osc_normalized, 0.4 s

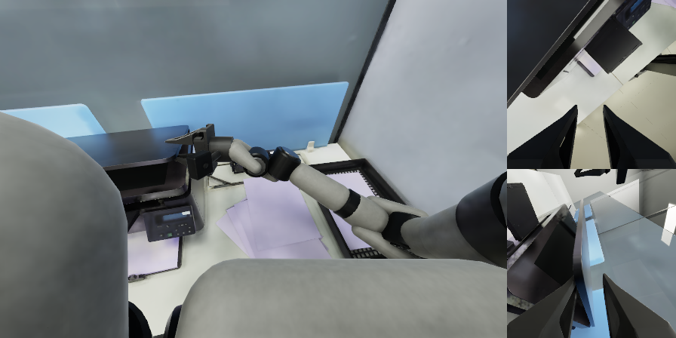R 376 241 319, 3 100 -2, 37 0 93, 33. L 196 496 344, 15 -10 -98, -54 -84 0, 34. Base. Camera 66 59 577, 69 0 -72, 0 -100 0

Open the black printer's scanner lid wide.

[0.201, 0.049, 0.356, 0.028, 0.439, -0.051, 0.28, 0.000, 0.000, 0.000, 0.000, 0.000, 0.000, 0.25, 0.000, 0.000, 0.000]
